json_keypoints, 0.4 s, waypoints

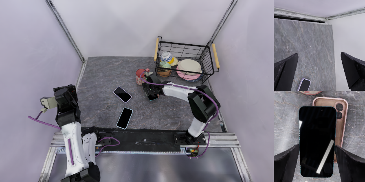R 342 -65 54, 55 20 -81, 37 -93 2, 71. L 229 429 243, 65 64 -41, 59 -8 80, 84. Camera -111 14 854, 50 3 -87, 1 -100 -3
{"right": {"points": [275.9, -89.5, 150.6, 325.4, -22.7, 52.7, 359.3, -107.5, 54.7]}, "left": {"points": [151.5, 352.2, 292.2, 259.9, 424.9, 284.3, 198.2, 433.4, 200.9]}}

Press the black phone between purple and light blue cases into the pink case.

{"right": {"points": [279.1, -87.2, 148.3, 342.5, -38.7, 55.1, 359.7, -86.7, 55.7]}, "left": {"points": [150.9, 352.8, 292.1, 260.1, 424.6, 284.5, 198.2, 433.5, 200.4]}}
